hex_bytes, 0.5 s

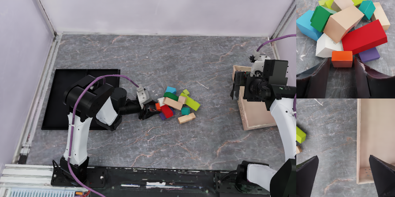R 348 785 469, -6 75 65, 100 7 1, 84. L 24 934 488, 95 19 24, 24 0 -97, 38. Camera 955, -1 87 50, 100 1 0

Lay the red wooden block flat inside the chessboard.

8008008008008008000008058017FB8008008008B5
